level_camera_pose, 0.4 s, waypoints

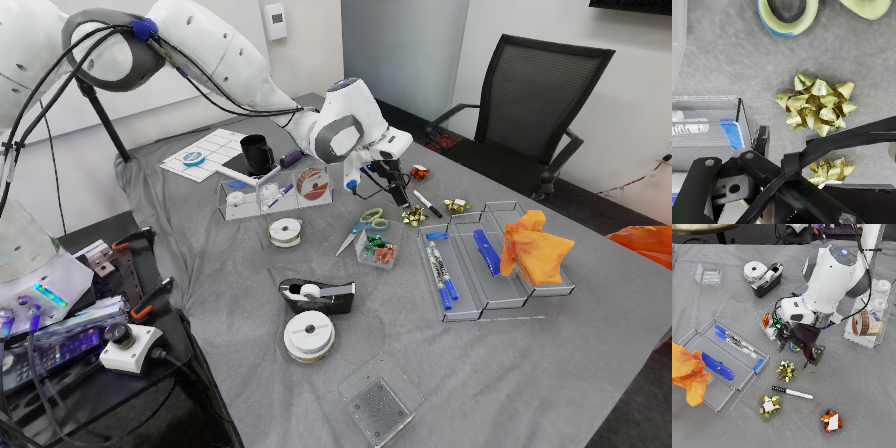R 156 551 690, 46 89 -2, 5 0 100, 88. Camera 617, -4 67 74, 100 6 0
R539638423546589498505500600088

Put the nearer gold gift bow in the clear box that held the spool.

R545650422544590498505500600088
